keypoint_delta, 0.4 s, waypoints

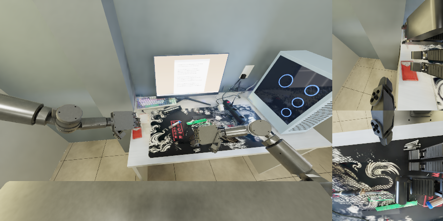R 243 659 331, 28 96 4, 78 -21 -58, 58, tips -61 -58 142, -74 -124 140, -51 -144 139, -5 -90 65. L -242 567 392, -54 83 15, 56 22 80, 67, tips -59 74 136, -70 147 128, -48 174 130, -11 105 32. Base. Camera 695, 1 72 69, 100 -1 0

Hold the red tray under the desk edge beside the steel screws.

R500500500496501503503499497t500500500m500499500r500500500 L500504494492500497495494486t500500500r500500500 B500500500
